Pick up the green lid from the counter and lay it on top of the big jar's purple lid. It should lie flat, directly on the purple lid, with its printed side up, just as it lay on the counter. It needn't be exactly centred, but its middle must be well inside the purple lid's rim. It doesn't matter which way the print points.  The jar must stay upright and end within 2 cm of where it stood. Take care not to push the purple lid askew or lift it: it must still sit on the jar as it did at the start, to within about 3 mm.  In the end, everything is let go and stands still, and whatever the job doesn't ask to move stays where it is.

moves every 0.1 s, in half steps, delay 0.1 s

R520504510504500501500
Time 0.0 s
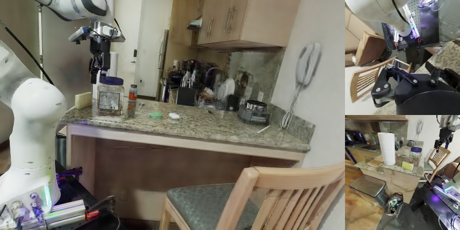C516 R434544455508595469439529574087e378475369

R537506521507500503500
R562512534509500504500
R580514543509498504500
R577514538506498502500
R580512543506498502500
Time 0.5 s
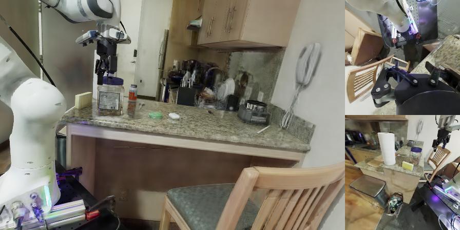C516 R442547460506597475439524576087e381473373

R581508551506498502500
R586506555506498502500
R591508559506496502500
R591510563506496502500
R591512563506496502500
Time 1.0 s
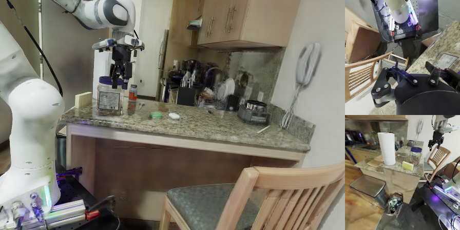C516 R456550469506598480439519577087e389468382

R590514567505498504500
R590516567505498504500
R587516568506498502500
R587518570506496502500
R587518570506496502500
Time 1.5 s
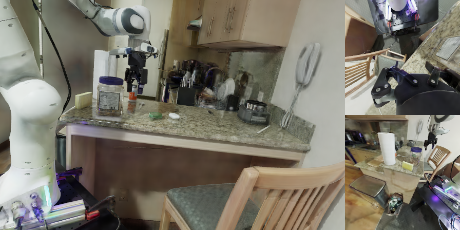C516 R468554479504599485439514578087e398465392

R585518569506496502500
R584522571506496502500
R585524573506496502500
R583526575506496502500
R580528576506496500500
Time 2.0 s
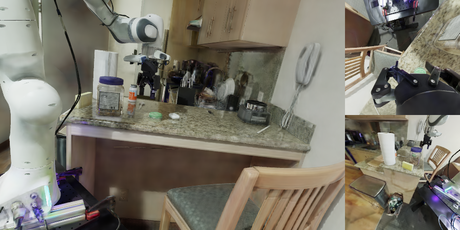C516 R481560492502599490438509578087e411465404

R579530578506496500500
R575532578506496500500
R571536579506498502500
R568540580506498502500
R565542581506498500500
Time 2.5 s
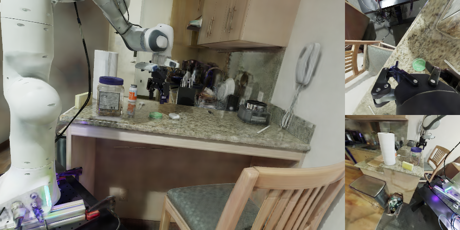C516 R491567505501600495438504578087e423468414

R552528561
R541528554504496500500
R533524549
R528522549504496500500
R523522545
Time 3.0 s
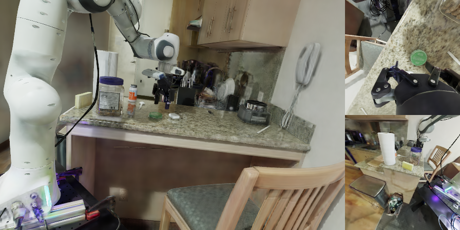C516 R497574514499600498438501578087e431471421

R519516539504496500500
R514514535
R510510530
R506510528
R505508526
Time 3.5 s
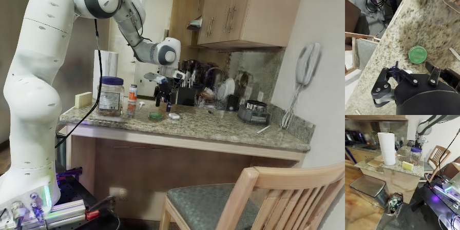C516 R498578518499600499437500578087e434474425

R505510526
R507510526
R508506523
R510502519
R509498514
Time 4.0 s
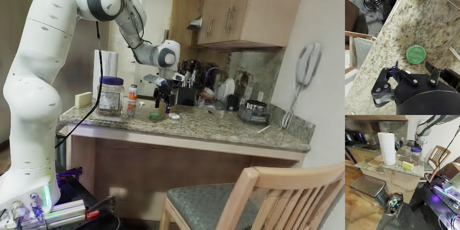C516 R498580520499600500436499577087e435475426

R509496514
R507496509
R504498506
hold
hold
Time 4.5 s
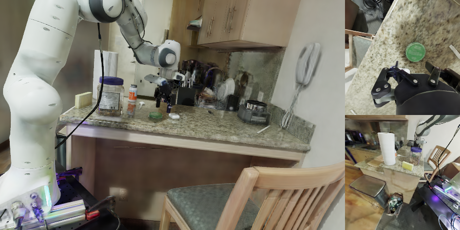C516 R499580522500600500436500577087e436475427

hold
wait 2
R487500495
R473500492
R459504489
R451508481
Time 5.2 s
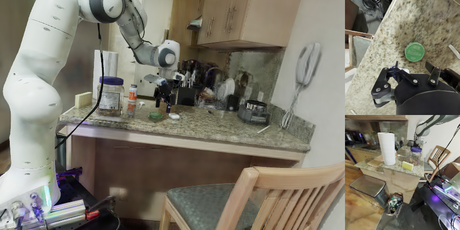C516 R498580523500600500436500577087e436475427

R453514478
R461516474
R471518474
R480518475
R487518478
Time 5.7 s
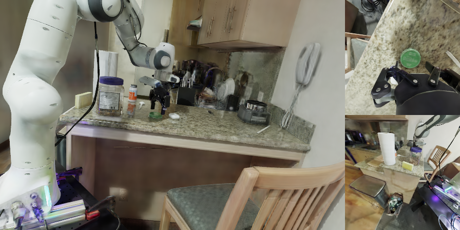C516 R492584523499600499436500577087e434475427

R490518481
R491516484
R493514484
R495510485
R494508487
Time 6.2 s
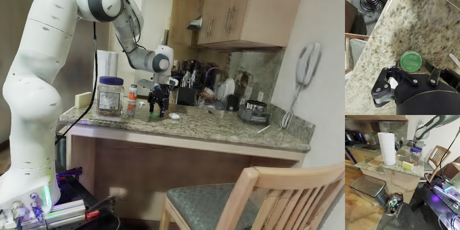C516 R491587522499600499436500577087e434475427

R496506488
R496504488
R496502488501502498460
R496502488501502498460
R496500488501500498460
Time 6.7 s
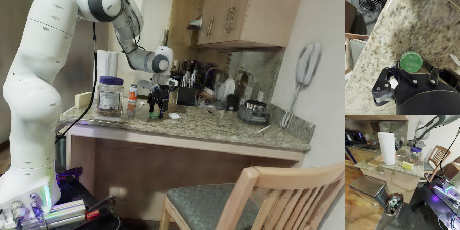C516 R491588522499600500437500577079e434475427

R498498489501500498460
R497498490501500498460
R499498491500500500460
R500498494500500500460
hold
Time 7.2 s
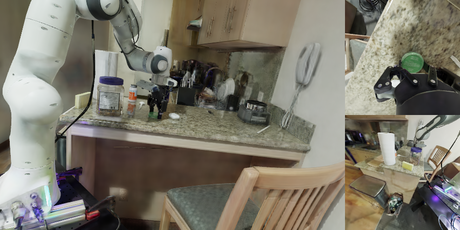C516 R490588520500600500437500577071e433474426

hold
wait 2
R501482503
R499466502
R497434503
R491408501
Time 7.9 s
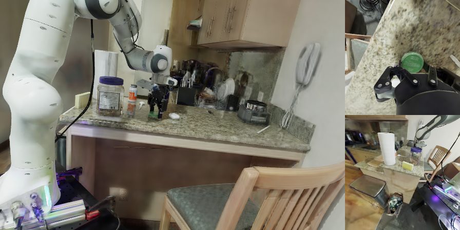C516 R491586520501600501437500578071e432473425

R482380497
R471360497
R451354498498500506490
R436356499498500506490
R419366499497500507490
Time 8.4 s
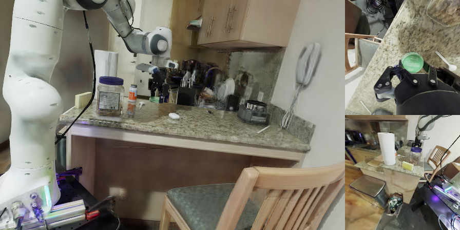C516 R488562519503600501437502577071e424469418

R407376496499500508490
R391392493499500508490
R380404490499500508490
R378426488497502507490
R383446487498502506490
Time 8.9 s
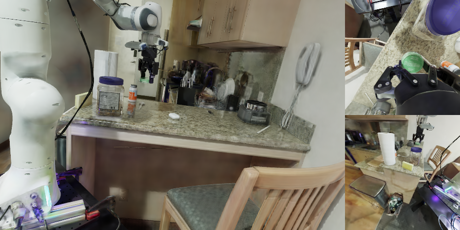C516 R472542518503600501436501577071e415466411

R390464486498502506490
R393480483497502507490
R392488480497502507490
R394492481497502507490
R420494484498500506490
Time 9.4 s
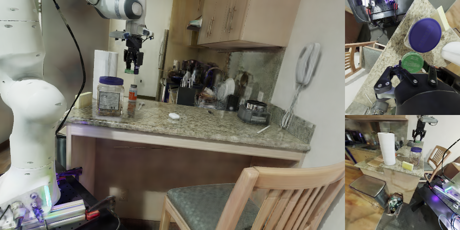C516 R452535516502600501436501577071e407465403

R427498485
R431502484498502506490
R432504487498502506490
R435504490498502506490
R447502493498502506490
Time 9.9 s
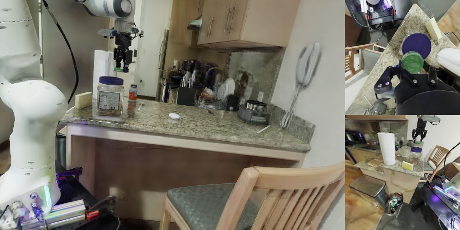C516 R441535514503600501436501577071e402464399

R455502494498502506490
R461502496498500506490
R463502496498500506490
R462502498500500506490
R460502498500502506490
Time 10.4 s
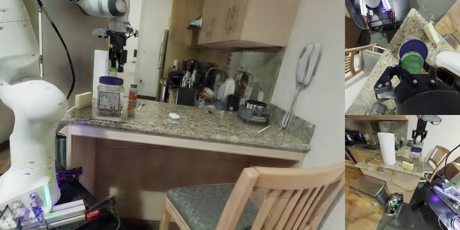C516 R437536513503600500436502577071e400465397

R462502498500502506490
R466502500
R472500500
R478500502
R481500504
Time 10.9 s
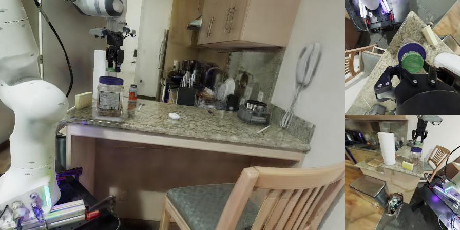C516 R434536512503600500437502577071e399465396

R481500504
R481500504
R486500503
R490498503
R496498500
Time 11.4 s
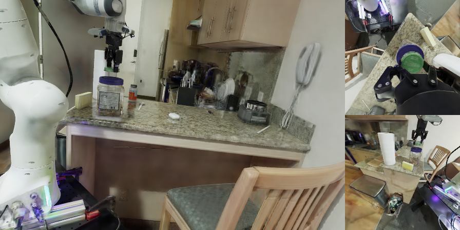C516 R432537512501600501437500577071e399465396

hold
hold
hold
hold
hold
hold
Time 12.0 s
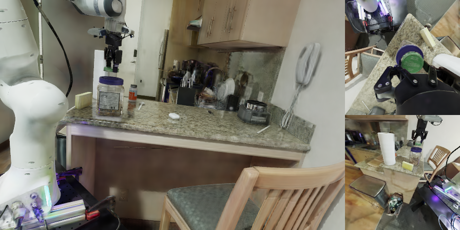C516 R432537512500600500437500578071e399465396

hold
R501496503
hold
hold
hold
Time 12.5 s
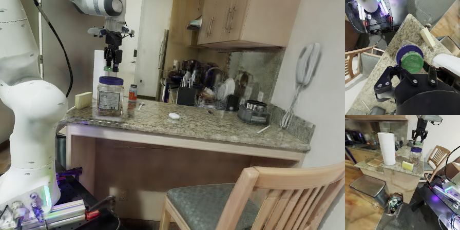C516 R432536512500600500437500578071e399465396

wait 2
R503514503
R505526504
R507536505
R507544505
R507544505
R506542507
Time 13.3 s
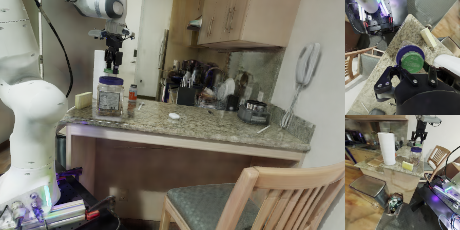C516 R432540512499600498437501578071e400465397

R506536507
R506530507
R505524504
R505520504
R505516504
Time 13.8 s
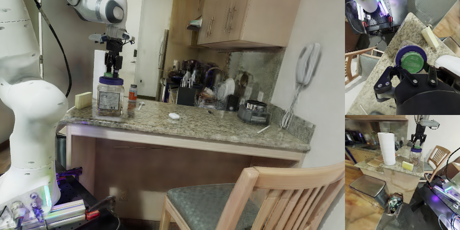C516 R432543512499600498437501578071e400465398

R505514504
R504512506505498498516
R504512506505498498516
R503510503503498497516
R503508499501498498510
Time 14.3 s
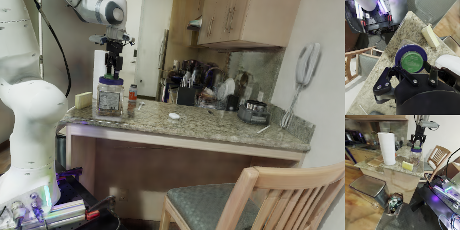C516 R433545513499600499437500578086e400465398

hold
hold
hold
R503496499
R501496498
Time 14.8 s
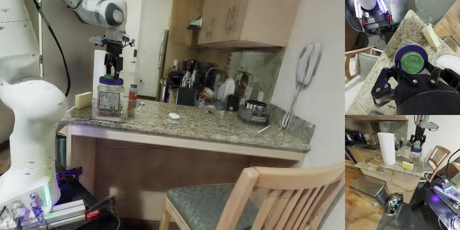C516 R433545513500600500437500577087e400465398

R501496498
hold
R501480498
R501464498
R501432498
R501404496
R503390497
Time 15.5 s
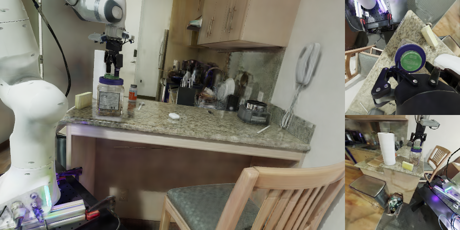C516 R432539513501600501436499577087e399465397

R506390496
R508422497
R507456498
R507482498
R507494498495500502500
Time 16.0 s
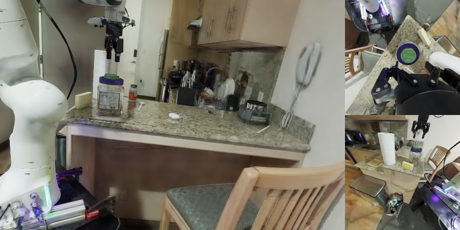C516 R432525513501600502436499577087e399465396

R507498498495500502500
R507498498495500502500
R506498500
R505498504
R502498505
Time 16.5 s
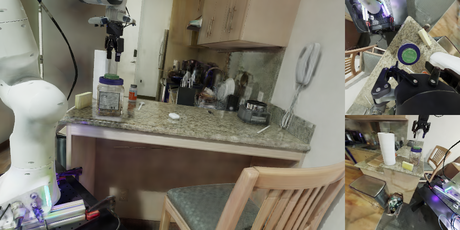C516 R433525512501600501437500577087e399465396

R500498504
hold
hold
hold
hold
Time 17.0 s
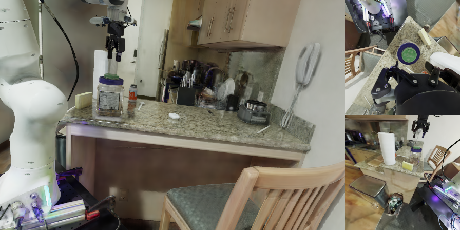C516 R433525513500600500436500577087e401465398

hold
hold
hold
hold
hold
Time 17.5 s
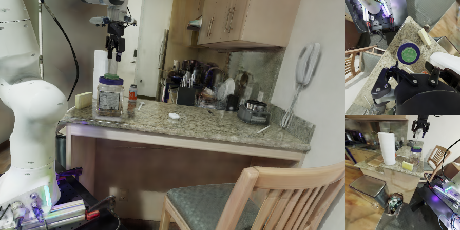C516 R433525513500600500436500577087e401465398

hold
hold
hold
hold
hold
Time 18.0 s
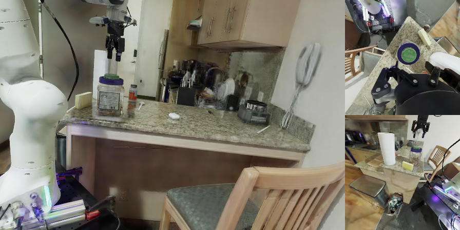C516 R433525513500600500436500577087e401465398

done
